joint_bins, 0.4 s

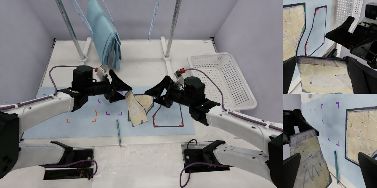R joints 26 75 26 21 -26 61, 260 -63 128, 52 74 -42, -1 -49 -87, 90. L joints -19 85 35 16 43 -61, 275 63 134, 35 -84 -41, 9 -41 91, 79. Camera -10 7 692, 44 -3 -90, -1 -100 3

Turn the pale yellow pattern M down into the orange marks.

161 140 161 72 178 120 255 151 131 167 32 104 182 108
